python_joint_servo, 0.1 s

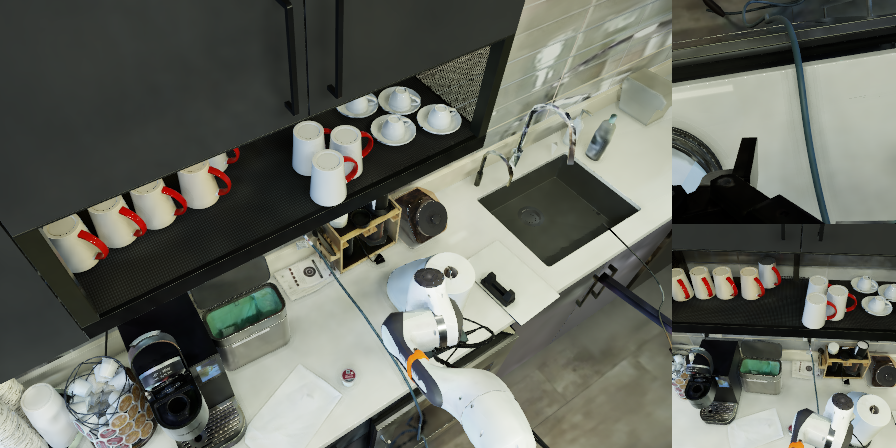R joints -6 -18 -13 -131 -5 110 -13, 412 -162 251, -7 1 -100, 9 100 0, 87. Camera -43 352 1618, 54 -31 -78, -49 -87 0
arm.servo_j([-0.107, -0.314, -0.236, -2.279, -0.089, 1.920, -0.219])
arm.gripper.move(0.087)

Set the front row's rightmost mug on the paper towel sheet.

arm.servo_j([-0.157, -0.404, -0.260, -2.200, 0.067, 1.893, 0.028])
arm.gripper.move(0.088)
